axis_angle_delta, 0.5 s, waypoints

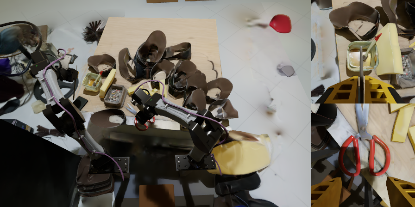R 235 29 100, 19 23 -96, 69 -72 -4, 55. L 450 397 217, 59 -27 -76, -34 -94 7, 4. Camera -145 -29 963, 47 0 -88, -4 -100 -2

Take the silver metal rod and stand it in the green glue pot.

right position: -0.3 -0.3 -0.6; rotation: -0.98 0.17 0.13 3.5; gripper: 5.5
left position: 0.3 1.3 0.7; rotation: 0.81 -0.57 -0.14 2.9; gripper: 0.0
